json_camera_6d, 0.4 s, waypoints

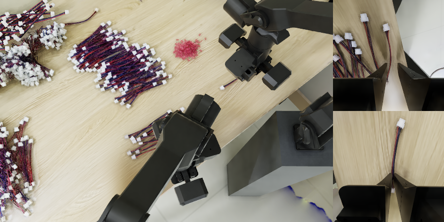R 210 -107 869, 1 36 93, -66 -70 28, 2. L 24 127 778, -1 35 93, 34 88 -33, 18. Camera 796, 0 -34 -94
{"right": {"position": [0.210, -0.107, 0.869], "rotation": [-0.752, 0.617, -0.232, -0.659, -0.698, 0.280], "gripper": 0.002}, "left": {"position": [0.024, 0.127, 0.778], "rotation": [0.942, -0.310, 0.132, 0.336, 0.882, -0.329], "gripper": 0.018}}

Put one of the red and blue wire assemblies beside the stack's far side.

{"right": {"position": [0.210, -0.107, 0.869], "rotation": [-0.752, 0.617, -0.232, -0.659, -0.698, 0.280], "gripper": 0.000}, "left": {"position": [0.024, 0.130, 0.789], "rotation": [0.941, -0.311, 0.130, 0.337, 0.881, -0.332], "gripper": 0.019}}
